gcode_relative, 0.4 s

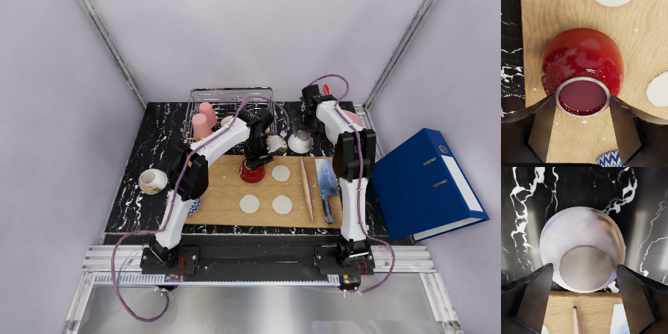R 514 -217 68, 40 1 -92, 1 -100 0, 71. L 352 11 90, 3 -23 -97, -98 -19 1, 60. Camera -121 11 854, 51 1 -86, 0 -100 -1

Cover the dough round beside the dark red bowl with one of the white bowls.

T1 G91 G1 X-0.5 Y-0.2 Z-0.1 A0.0 B0.2 C0.0 S69.8
T2 G91 G1 X0.8 Y-0.5 Z0.3 A0.0 B0.0 C0.0 S43.8
